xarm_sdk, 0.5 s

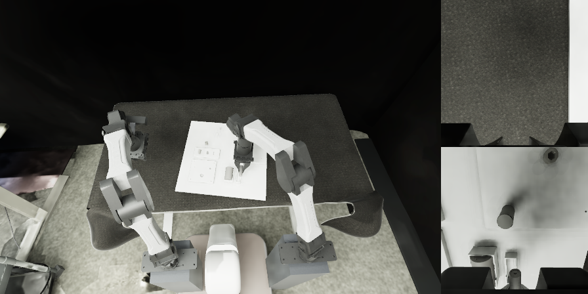R 324 -38 64, -3 4 -100, -18 -98 -3, 12. L 359 365 138, 37 -5 -93, -14 -99 0, 33. Camera -164 48 996, 55 -1 -84, -5 -100 -3
right.set_servo_cartesian([324.4, -37.8, 63.8, -178.0, 1.9, -10.1])
right.set_gripper_position(134)
left.set_servo_cartesian([359.4, 364.8, 138.0, 179.9, -21.8, -8.2])
left.set_gripper_position(384)

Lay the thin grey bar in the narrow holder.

right.set_servo_cartesian([318.9, -27.0, 52.7, -178.3, 3.3, -9.7])
right.set_gripper_position(0)
left.set_servo_cartesian([359.4, 364.7, 137.8, 179.9, -21.8, -8.3])
left.set_gripper_position(383)
